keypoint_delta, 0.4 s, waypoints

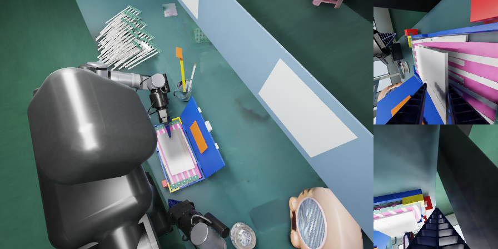R -76 895 38, -50 77 41, -82 -27 -50, 0. L -91 899 354, 20 55 -81, -16 83 53, 36. Camera 969, 0 91 42, 100 0 0

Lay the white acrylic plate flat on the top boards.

L496498502493525529495527511
